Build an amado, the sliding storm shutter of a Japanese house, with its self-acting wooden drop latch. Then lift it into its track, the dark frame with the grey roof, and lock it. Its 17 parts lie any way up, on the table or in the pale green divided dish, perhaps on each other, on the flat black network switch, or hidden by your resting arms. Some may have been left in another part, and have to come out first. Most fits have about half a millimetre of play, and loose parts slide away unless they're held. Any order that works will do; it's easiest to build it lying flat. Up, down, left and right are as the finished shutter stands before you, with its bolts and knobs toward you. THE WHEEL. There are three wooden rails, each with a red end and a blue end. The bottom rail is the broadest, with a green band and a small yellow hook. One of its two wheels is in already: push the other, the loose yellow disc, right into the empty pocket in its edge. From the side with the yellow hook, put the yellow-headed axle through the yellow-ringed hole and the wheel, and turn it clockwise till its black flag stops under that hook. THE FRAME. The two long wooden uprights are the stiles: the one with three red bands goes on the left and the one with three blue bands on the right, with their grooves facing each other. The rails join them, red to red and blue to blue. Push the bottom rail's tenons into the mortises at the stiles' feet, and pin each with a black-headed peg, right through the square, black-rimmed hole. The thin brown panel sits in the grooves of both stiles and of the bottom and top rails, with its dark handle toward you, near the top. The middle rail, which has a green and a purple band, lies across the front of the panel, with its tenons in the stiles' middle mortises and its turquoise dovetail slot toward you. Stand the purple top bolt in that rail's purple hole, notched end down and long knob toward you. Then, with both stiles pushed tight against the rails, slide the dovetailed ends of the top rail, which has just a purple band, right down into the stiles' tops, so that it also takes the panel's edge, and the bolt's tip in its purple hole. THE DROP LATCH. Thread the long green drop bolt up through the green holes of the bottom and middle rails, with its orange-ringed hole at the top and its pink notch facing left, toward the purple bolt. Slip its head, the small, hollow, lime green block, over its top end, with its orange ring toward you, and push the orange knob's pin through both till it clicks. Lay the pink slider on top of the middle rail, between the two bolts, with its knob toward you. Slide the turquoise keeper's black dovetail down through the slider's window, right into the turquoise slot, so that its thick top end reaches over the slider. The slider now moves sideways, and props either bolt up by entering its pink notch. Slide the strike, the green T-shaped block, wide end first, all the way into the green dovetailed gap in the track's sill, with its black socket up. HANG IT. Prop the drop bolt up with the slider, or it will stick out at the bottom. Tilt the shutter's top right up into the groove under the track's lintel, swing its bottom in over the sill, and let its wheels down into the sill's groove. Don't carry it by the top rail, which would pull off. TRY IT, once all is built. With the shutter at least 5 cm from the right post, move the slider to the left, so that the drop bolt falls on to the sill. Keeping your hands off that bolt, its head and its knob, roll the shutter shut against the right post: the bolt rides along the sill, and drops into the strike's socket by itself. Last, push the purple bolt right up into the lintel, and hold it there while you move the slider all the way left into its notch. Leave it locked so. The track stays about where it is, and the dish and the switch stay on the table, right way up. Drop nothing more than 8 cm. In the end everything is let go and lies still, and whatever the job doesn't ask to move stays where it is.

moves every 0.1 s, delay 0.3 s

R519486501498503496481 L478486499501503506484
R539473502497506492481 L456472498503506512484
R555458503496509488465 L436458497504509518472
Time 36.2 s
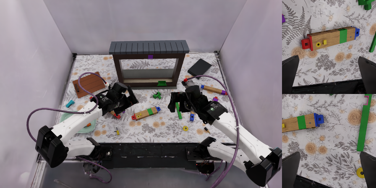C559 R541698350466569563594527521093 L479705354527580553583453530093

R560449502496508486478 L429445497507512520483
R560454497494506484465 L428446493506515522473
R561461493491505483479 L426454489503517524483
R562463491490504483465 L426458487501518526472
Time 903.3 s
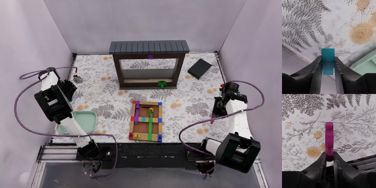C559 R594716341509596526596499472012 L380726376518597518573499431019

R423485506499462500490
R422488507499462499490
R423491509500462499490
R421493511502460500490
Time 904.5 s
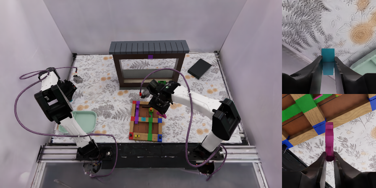C559 R518714346482598511547499588012 L380726376518597518573499431019

R469508503501480503490
R481513501500487503490
R489509500500492503490
R492505499500495502490
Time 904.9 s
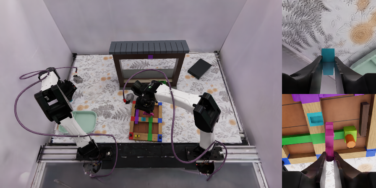C559 R500718349478597505517499598012 L380726376518597518573499431019

R494503498499497501490
R496502497
R496502497
R496501497
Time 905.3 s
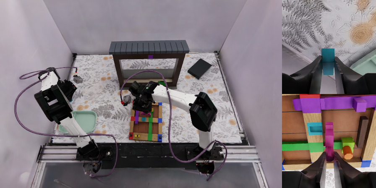C559 R498720350476597504510498599012 L380726376518597518573499431019

R496501497
R497500498
R497498499
R498497501
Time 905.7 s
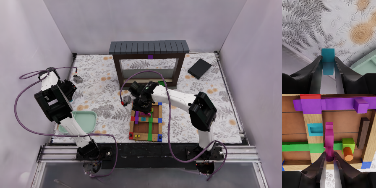C559 R497721349476597503509499600012 L380726376518597518573499431019

R499497501
R499497501
R499498501
R499498501
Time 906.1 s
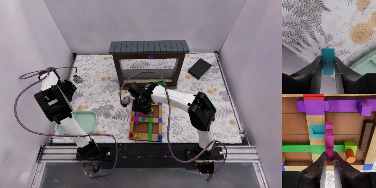C559 R497722349476597502509500600012 L380726376518597518573499431019

R499498501
hold
hold
hold
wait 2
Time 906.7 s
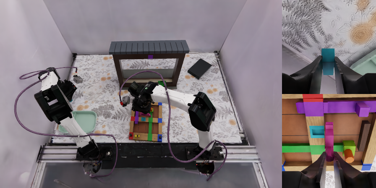C559 R496721349475597503509500600012 L380726376518597518573499431019

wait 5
R501503499
R501505499
R501507499500500500490
R501509498
R501509498
R501508498
R500506499
R500505499
R501505499
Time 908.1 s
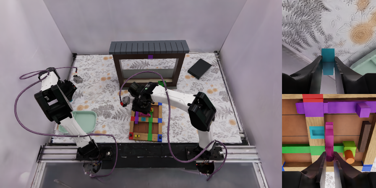C559 R496722349475597503508500600012 L380726376518597518573499431019

R501505499
R501505499
R500503499
hold
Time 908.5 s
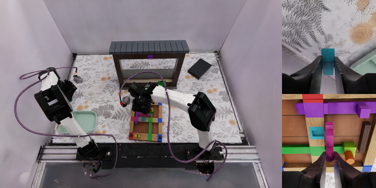C559 R496722349475597503508499600012 L380726376518597518573499431019

hold
hold
hold
hold
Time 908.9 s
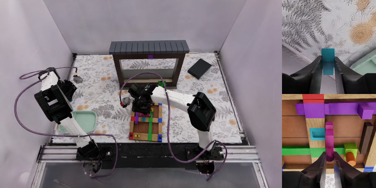C559 R496723349475597503508499600012 L380726376518597518573499431019

R501500500
R501501500
hold
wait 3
R499501501
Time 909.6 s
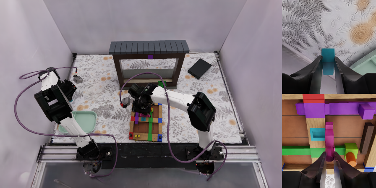C559 R496724348475597502508500600012 L380726376518597518573499431019

R500502501500501501490
hold
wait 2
R499498501
hold
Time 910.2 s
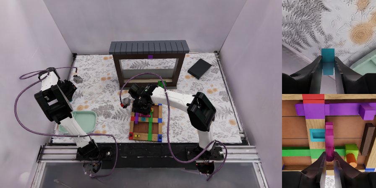C559 R496724348475597502508500600012 L380726376518597518573499431019

hold
hold
hold
hold
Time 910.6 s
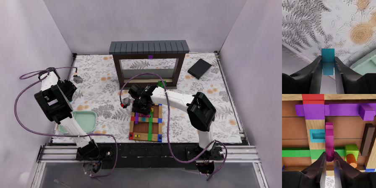C559 R496724348475597503508500600012 L380726376518597518573499431019

R500500500
R500501501
hold
hold
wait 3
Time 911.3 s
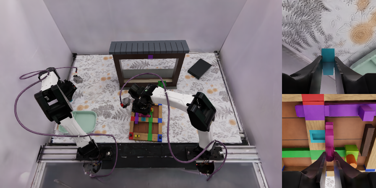C559 R496724349475597503509500600012 L380726376518597518573499431019

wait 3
R501502501
R501503501
R501503501
R500502501
hold
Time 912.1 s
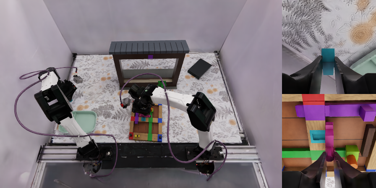C559 R496725348475597502509500600012 L380726376518597518573499431019

hold
hold
R501502501
R501504501
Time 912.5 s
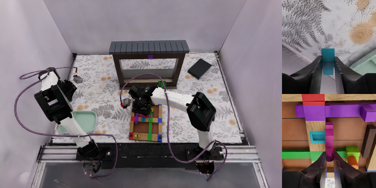C559 R496726348475597502509500600012 L380726376518597518573499431019

R501504501
R500503501
R500502501
hold
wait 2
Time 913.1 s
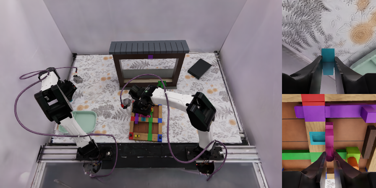C559 R496726348474597502509500600012 L380726376518597518573499431019

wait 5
R501504501
R501506501
R501506501
R500504500
R499503500
R499502500
R500502500
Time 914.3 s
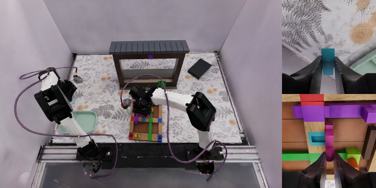C559 R497727348474597503509500600012 L380726376518597518573499431019

R500502500
R500502500
R500502500
hold
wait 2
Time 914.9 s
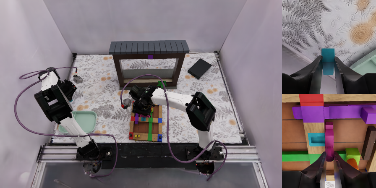C559 R496728349474597503509500600012 L380726376518597518573499431019

hold
R500500499499500499490
R500499498
R500499498
R500499498
hold
hold
R500499498
R500499498
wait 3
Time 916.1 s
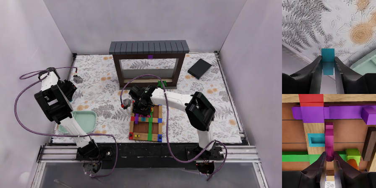C559 R496728349475597502509500600012 L380726376518597518573499431019

hold
hold
hold
R499499499
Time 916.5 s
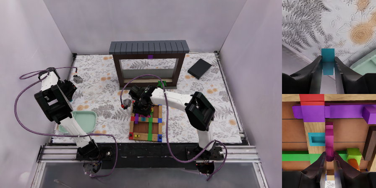C559 R497728348476597502509501600012 L380726376518597518573499431019

R499499498
R499499498
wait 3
R498499499
R497499499
R497499499
R498499500
R497499500
R497499500
R498499499
R498500499
hold
hold
R500500500
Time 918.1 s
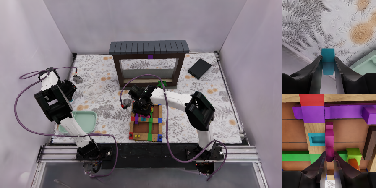C559 R496728348476597502509501600012 L380726376518597518573499431019

R502500501
R502500502500500500528
R502500502500500500528
R502500502500500500526
R502500502
R502500502
R502500502
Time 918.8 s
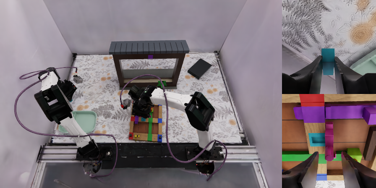C559 R496728348476597502509501600038 L380726376518597518573499431019

R502500502
R502494501
R503488500
R504476500
R504465501
R503469501
R504476500
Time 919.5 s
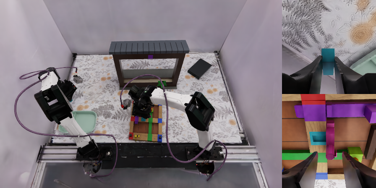C559 R497727348477597501509501600039 L380726376518597518573499431019

R505485499
R504487500
R502486501502499502500
R501486502503499503500
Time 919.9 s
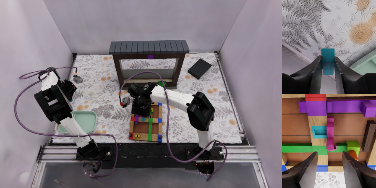C559 R497722348478597500509502600039 L380726376518597518573499431019

R501487502503500503500
R500489503502500503500
R500496503
R500502502
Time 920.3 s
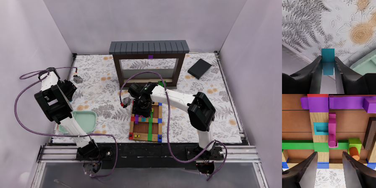C559 R498721347478597500509502600039 L380726376518597518573499431019

R500505501
R499504500
R499504500
R499504500
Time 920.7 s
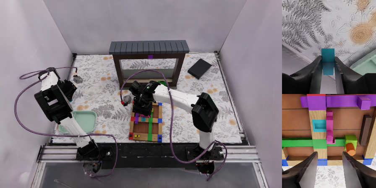C559 R498718348475597502509500600039 L380726376518597518573499431019

R499504500
R499504500
R499504500
R499504500
R499504500
R499502500
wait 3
